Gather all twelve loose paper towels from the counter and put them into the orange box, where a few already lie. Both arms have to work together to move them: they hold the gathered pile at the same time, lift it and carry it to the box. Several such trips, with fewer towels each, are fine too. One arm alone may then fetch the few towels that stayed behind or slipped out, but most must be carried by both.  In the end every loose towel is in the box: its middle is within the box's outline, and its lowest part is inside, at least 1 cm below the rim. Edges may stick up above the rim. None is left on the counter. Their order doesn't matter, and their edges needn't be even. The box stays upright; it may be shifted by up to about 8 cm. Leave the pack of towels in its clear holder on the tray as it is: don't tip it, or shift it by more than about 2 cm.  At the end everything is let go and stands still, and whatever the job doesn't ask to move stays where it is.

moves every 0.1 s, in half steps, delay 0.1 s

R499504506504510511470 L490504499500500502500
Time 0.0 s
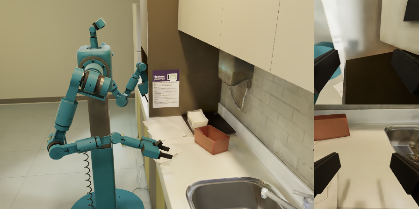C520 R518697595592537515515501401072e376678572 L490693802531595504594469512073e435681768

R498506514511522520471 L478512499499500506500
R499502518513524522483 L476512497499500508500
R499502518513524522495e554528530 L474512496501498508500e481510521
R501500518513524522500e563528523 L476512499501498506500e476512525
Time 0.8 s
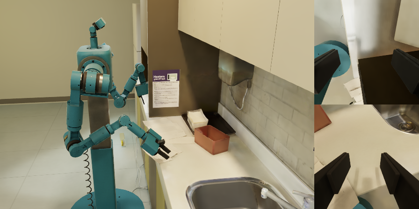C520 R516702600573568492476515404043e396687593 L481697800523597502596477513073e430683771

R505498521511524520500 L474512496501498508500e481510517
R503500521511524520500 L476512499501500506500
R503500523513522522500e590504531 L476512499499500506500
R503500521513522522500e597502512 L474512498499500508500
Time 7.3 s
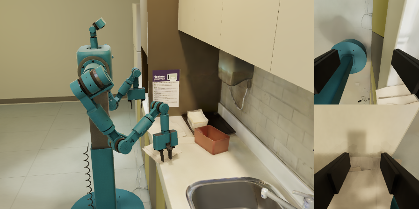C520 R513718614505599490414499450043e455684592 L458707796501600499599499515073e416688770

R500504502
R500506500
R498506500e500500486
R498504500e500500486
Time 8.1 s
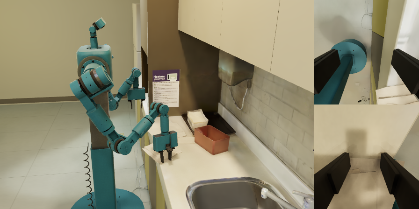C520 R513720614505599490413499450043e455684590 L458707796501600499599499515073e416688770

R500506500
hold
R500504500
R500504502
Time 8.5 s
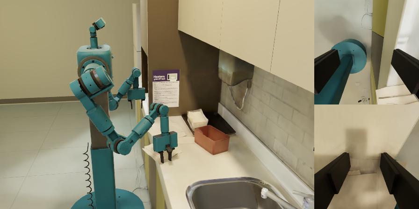C520 R513721614505599491413499450043e454684590 L458707796501600499599499515073e416688770

R500504500
R500500500
R500500500
R500500500
R498498500
R498496500
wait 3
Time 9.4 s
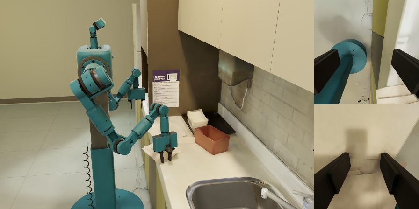C520 R513721614505599490413499450043e454684590 L458707796501600499599499515073e416688770

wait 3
R500502500
R503502505
R507500509500498500500
R510500516500496500500
R514500518500494500500
R515500520
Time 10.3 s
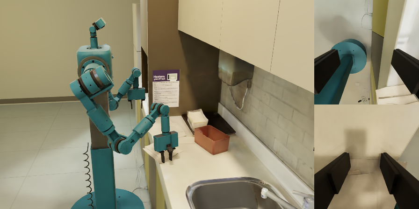C520 R515721616505599490414499449043e456684591 L458707796501600499599499515073e416688770

R515500520500496500500
R510498514
R508498511500496500500
R510500514
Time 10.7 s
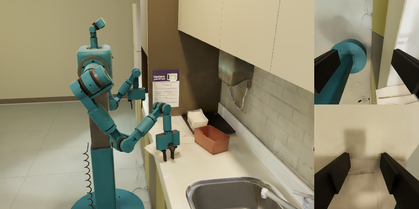C520 R517721619505599490416499446043e458682593 L458707796501600499599499515073e416688770

R508500513502496498500e511494494
R508500513e511494492
R509500509498498500500
R509500509500496500500
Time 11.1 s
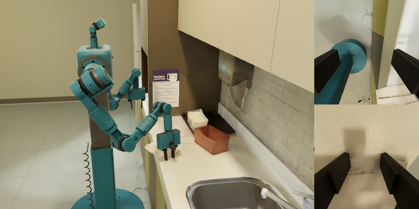C520 R519721622506599491417499444043e460682593 L458707796501600499599499515073e416688770

R507500509
R505500507
R507500507
R505500509500498500500
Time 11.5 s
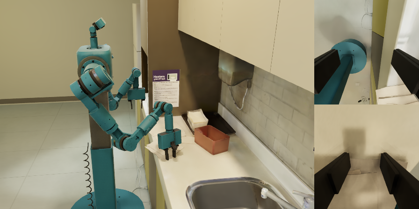C520 R521721623506599491418500443043e462681594 L458707796501600499599499515073e416688770

R505500509
R505500507e511494494
R503500505500498500500e512494490
R504500503
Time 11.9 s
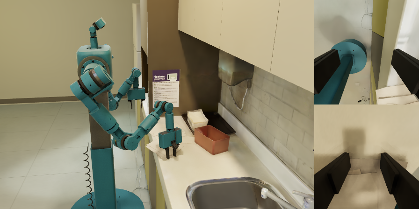C520 R521721626506599492419500441043e463680594 L458707796501600499599499515073e416688770

R504500503
R504500503
R503500505500498500500
R501500504
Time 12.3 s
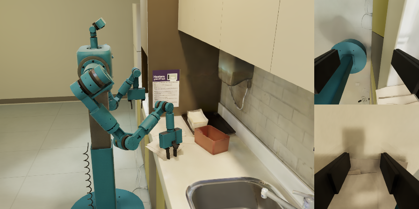C520 R522721626506599491419500441043e464680593 L458707796501600499599499515073e416688770

R503500505
R503502505
R503500505
R501500504500498500500
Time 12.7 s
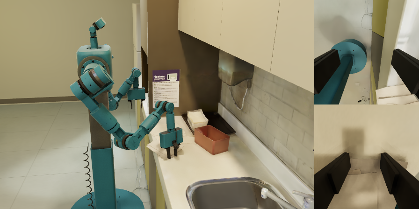C520 R523721626506599491419500441043e465679594 L458707796501600499599499515073e416688770

R501500504e509496491
R503500505e510496489
R504500501
hold
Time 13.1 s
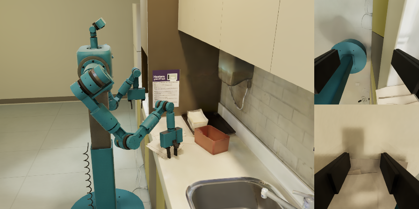C520 R523721628506599492420500440043e466679593 L458707796501600499599499515073e416688770

hold
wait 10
R498488502500500498529 L499500494502500502500
R494478501503502496529 L499500490
R494474501503502494517 L501500490
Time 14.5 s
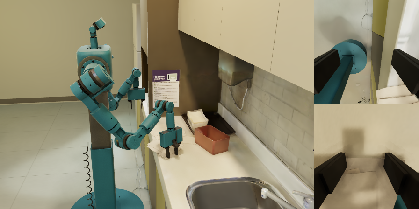C520 R523718628508599493420502440070e466679593 L458707795500600500599500515073e416688770

R493474503503500494500 L501502490502498500500
R493474503503500494500 L501502490
R498484502 L501500494
R493490507503502492500 L502500486504500501500
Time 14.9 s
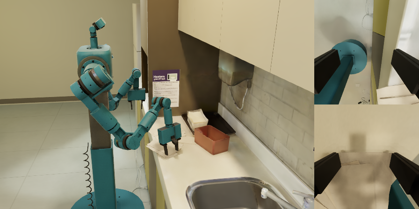C520 R522713629511599494420506440072e464679593 L458707793500600501599500515073e416687767

R484488512506504489500 L503500476506498501500
R482488514508502487500 L504500472504498501500
R482488514506502487500 L504502474504498501500e491500495
R480488513506502487500 L504502474506498501500e490500499
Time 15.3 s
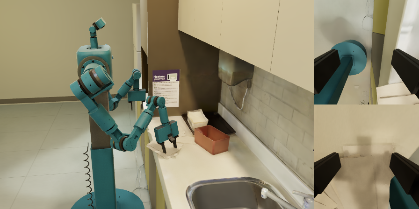C520 R518711631520598498419516443072e459682593 L459707787499600504598500517073e414687764

R482490516508502487500 L504500474506500501500
R482490514506502487500 L502500474504498503500
R482488512506502487500 L502500474504498503500
R480488513506504489500 L504500474506498501500
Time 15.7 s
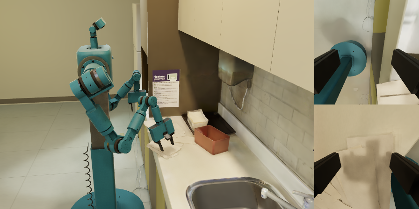C520 R515708634531595502420527446072e452685592 L460707782498600509598501519073e413687762

R480490513506504489500 L504502474e494500497
R482490514506502487500 L504502472504498501500e496500501
R480488513506502487500 L503500476506498501500
R480488513506502487500 L504500474506498501500
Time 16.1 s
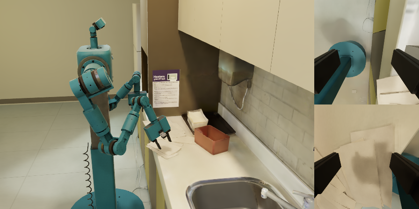C520 R511705637541591505422538450072e445687591 L461707777497599513598500520073e412686760

R482490514506502487500 L504500474506498501500
R480492513508502487500 L504500474504500501500
R480492513508502487500e447510502 L504500474504498503500e502498498
R478494513506504489500e445508506 L504500474506498503500e506498503
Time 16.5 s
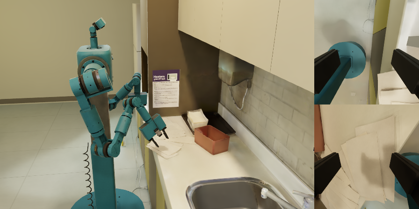C520 R508703639551586509426549454072e437688589 L461708770496599516597501522073e412685756

R475494517506504489500 L506500475506500501500
R478496515506502487500 L506500475
R478498515506502487500 L504500472
R478498513506502485500e433502490 L504500472
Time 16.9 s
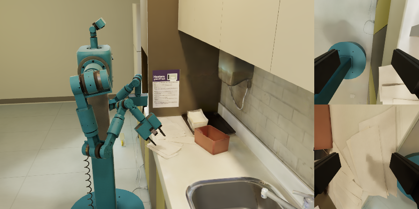C520 R503701643560579512431559458072e425690587 L462708766495598519597501523073e412685755

R478498515508502485500e427500489 L506500475496500499500e505500507
R475502517508504485500 L506500475e508502513
R475504517506504485500 L505500477496502497500
R476506515506502487500 L506498475496502497500
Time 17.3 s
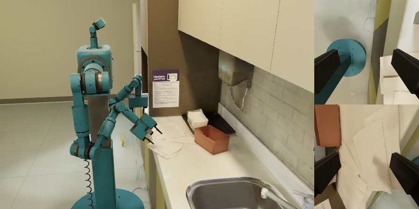C520 R499700647570570515438570464072e412689584 L463708760496599516597501522073e413684754

R478506513508502485500e438490479 L506500473496502499500
R478506513506504485500e436488483 L506500473496502499500e509500505
R476508515506504487500 L506498475496502499500e510500512
R478510515506502485500 L507498477496502499500
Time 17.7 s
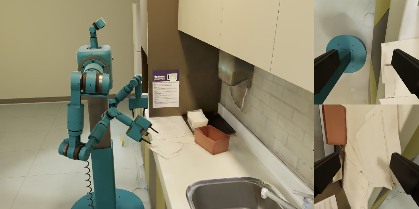C520 R495700650579559517446579470072e401687579 L464708754497599513598501521073e414684753

R478510513506502485500 L506500475
R478510513506504487500e462488486 L506500475496500499500
R478510513506504487500e463488491 L506498475494502499500e510500512
R478512513506502487500 L506498475e514502518
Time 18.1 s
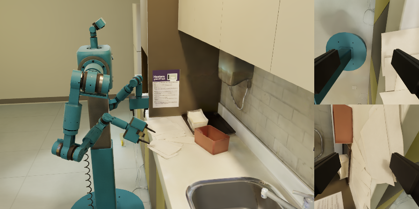C520 R491702653586548517456587477072e395685575 L466708748497600509598501520073e415683752

R480508515506502485500 L507500479498502498500
R480510513506504485500 L506500475496502499500
R480510513506502487500 L506498475496500499500
R480508513506502485500 L506498475496500499500e514500512
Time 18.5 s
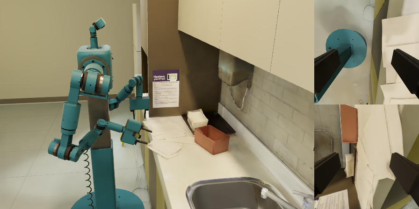C520 R487703656591537517466592483072e392684573 L467707743498600507598501519073e417683753

R480508515506504485500 L506500475496502499500e517500521
R482510516506504485500 L509498477496502497500
R482510514507502483500 L506498475496502499500
R482514516507502483500 L506498475496502499500
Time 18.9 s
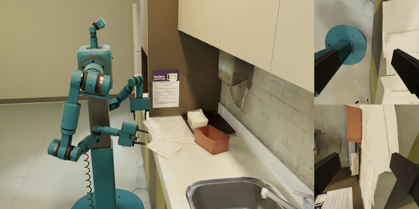C520 R482705659596524517477597489072e393685574 L468707737498600504598501518073e419683754

R486516514507504483500 L506500475496500499500e517500519
R488518512506502487500 L506500475496500499500e523500526
R490520511505502491500 L509498479496502497500
R495522507503502490500 L508498475
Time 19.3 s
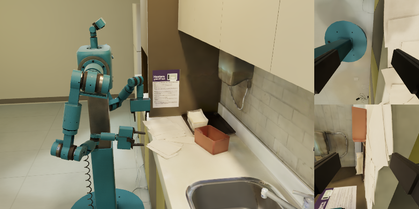C520 R479710661598513515488599494072e396686577 L470707732499600501598501517073e422682755

R497522508503500492500 L506500475496502499500
R499512504 L502500484e517500521
R500512502501502496500 L502498488e521500525
R500518502503502494500 L506498487498502500500
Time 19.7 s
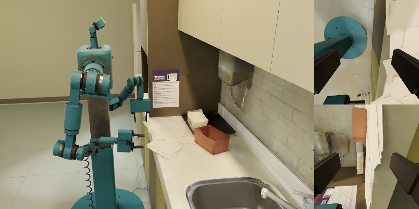C520 R479713662599508514492600495072e398686579 L470707728499600499599501517073e423681755

R501514504 L506500485
R502512502501500496500 L504500484
R500514502501502494500 L502498484498500498500
R500512502 L502498486e509500509
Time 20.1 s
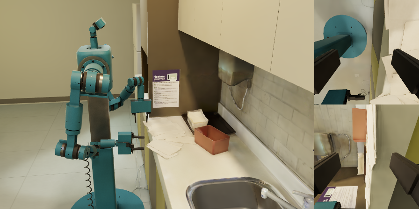C520 R479717662599505514496600497072e399687582 L472707724500600497599501516073e425681756

R499510504502500498500 L501500490498502500500e512498512
R502510502503500496500 L505500493
R504508501 L503500490
R502506502500500498500 L501500490498500500500
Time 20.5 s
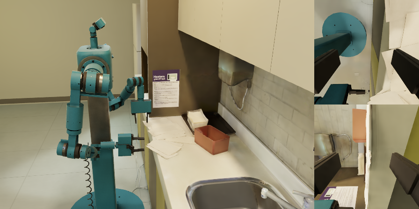C520 R480719663599503514498600498072e401687584 L472707722500600496599501515073e426681756

R502506502 L503500492
R502506502502500498500 L503500494
R502506500 L501498492
R502504502500500498500 L501498494498500500500
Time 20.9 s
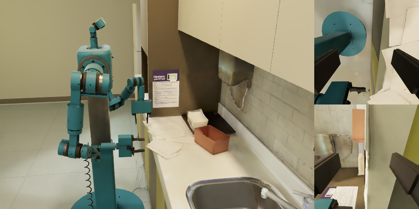C520 R480720663599501513499600499072e401688585 L472707720500600495599501515073e426680756

R502502502 L501500496e507500509
R504500501 L501500496e507500509
R506500501 L503500496
R506500501 L503500494
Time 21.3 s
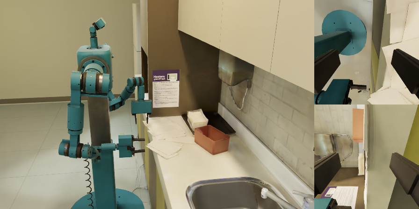C520 R481720663599500513500600499072e402688586 L472707719500600494599501515073e427680756

R504500501 L501500496498500500500
R504500501 L501500496
R504500501 L501500496
R504500501 L501500494
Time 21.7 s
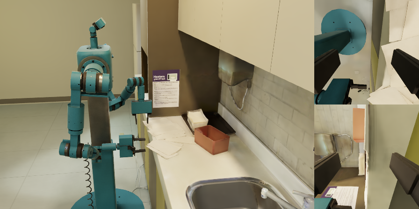C520 R481720663599500514500600499072e403688586 L473707718500600494599500515073e427680756

R504500501 L501500494
R504500501 L503500496
R504500501 L503500496498502500500
R504500501
